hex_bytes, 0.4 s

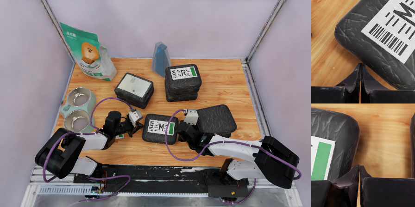R 116 906 371, -18 64 75, 98 18 8, 0. L -86 908 402, 79 42 45, 50 -1 -87, 0. Camera 947, -1 86 51, 100 1 0

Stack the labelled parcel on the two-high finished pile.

8057E980580A805802FFF80381C80F800800800FFF
